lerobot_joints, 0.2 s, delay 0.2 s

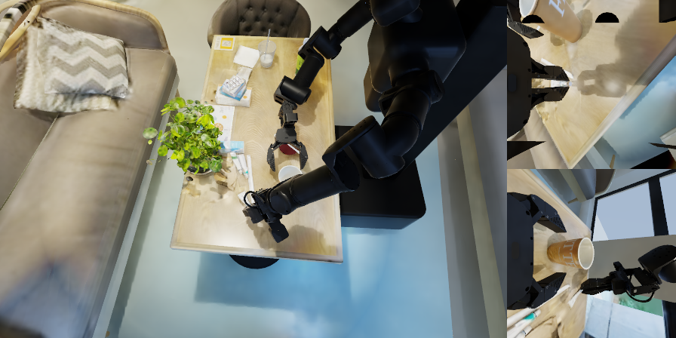R joints -35 -9 69 -81 -22 13 35, 310 299 74, -13 92 -38, 99 14 0, 101. L joints 44 126 -5 -91 -103 1 28, 445 447 60, 25 -36 -90, 83 56 0, 15. Camera 403 828 1114, 4 -46 -89, -100 -7 -1
{"right_j1.pos": -35.1, "right_j2.pos": -8.6, "right_j3.pos": 69.3, "right_j4.pos": -80.6, "right_j5.pos": -22.1, "right_j6.pos": 12.7, "right_j7.pos": 35.3, "right_grip.pos": 93, "left_j1.pos": 44.3, "left_j2.pos": 125.7, "left_j3.pos": -5.0, "left_j4.pos": -90.9, "left_j5.pos": -103.5, "left_j6.pos": 1.3, "left_j7.pos": 28.3, "left_grip.pos": 14}

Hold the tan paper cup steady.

{"right_j1.pos": -34.4, "right_j2.pos": -8.4, "right_j3.pos": 69.3, "right_j4.pos": -81.1, "right_j5.pos": -21.9, "right_j6.pos": 13.3, "right_j7.pos": 33.5, "right_grip.pos": 93, "left_j1.pos": 42.3, "left_j2.pos": 126.2, "left_j3.pos": -5.7, "left_j4.pos": -92.4, "left_j5.pos": -101.3, "left_j6.pos": -1.6, "left_j7.pos": 27.6, "left_grip.pos": 0}
